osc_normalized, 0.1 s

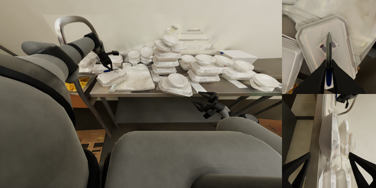R 411 -308 36, 67 74 0, 0 0 100, 89. L 646 302 119, 12 -23 -97, -89 -46 0, 13. Base. Camera 62 61 432, 70 0 -72, 0 -100 0

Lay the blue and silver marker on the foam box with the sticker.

[0.020, 0.025, -0.005, 0.014, 0.001, 0.006, -1.00, -0.012, -0.021, -0.036, -0.002, -0.013, 0.018, 0.83, 0.000, 0.000, 0.000]
